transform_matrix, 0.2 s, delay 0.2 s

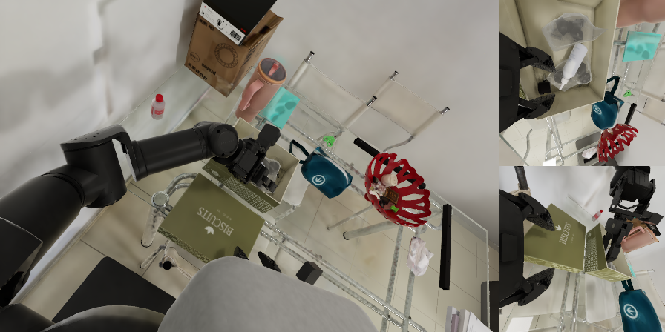R 351 -96 73, 54 59 -60, 38 -81 -44, 92. L 564 -41 73, 38 -44 -81, -18 -90 40, 57. Camera 100 100 853, 53 -8 -84, 45 -82 36
right matrix: 0.746 0.385 0.543 0.351 -0.008 -0.811 0.585 -0.096 0.666 -0.441 -0.602 0.073; gripper: 0.092
left matrix: 0.906 -0.180 0.384 0.564 0.009 -0.897 -0.443 -0.041 0.424 0.404 -0.811 0.073; gripper: 0.057

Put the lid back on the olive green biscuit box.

right matrix: 0.747 0.386 0.542 0.351 -0.006 -0.810 0.586 -0.096 0.665 -0.441 -0.603 0.073
left matrix: 0.902 -0.192 0.387 0.565 0.003 -0.893 -0.450 -0.029 0.432 0.407 -0.805 0.157; gripper: 0.092
